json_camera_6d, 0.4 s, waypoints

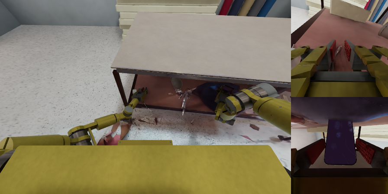R 727 -75 885, 61 -61 50, -79 -51 34, 75. L -9 -78 956, 30 -48 82, 95 5 -32, 22. Base. Camera 770, 0 -56 -83
{"right": {"position": [0.727, -0.075, 0.885], "rotation": [-0.050, 0.604, 0.796, -0.790, -0.511, 0.338], "gripper": 0.075}, "left": {"position": [-0.009, -0.078, 0.956], "rotation": [-0.113, -0.875, -0.471, 0.946, 0.051, -0.321], "gripper": 0.022}, "base": [0.000, 0.000, 0.000]}

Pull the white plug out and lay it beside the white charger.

{"right": {"position": [0.715, -0.053, 0.890], "rotation": [-0.103, 0.668, 0.737, -0.795, -0.501, 0.343], "gripper": 0.072}, "left": {"position": [-0.012, -0.084, 0.942], "rotation": [-0.111, -0.873, -0.474, 0.947, 0.051, -0.317], "gripper": 0.023}, "base": [0.000, 0.000, 0.001]}
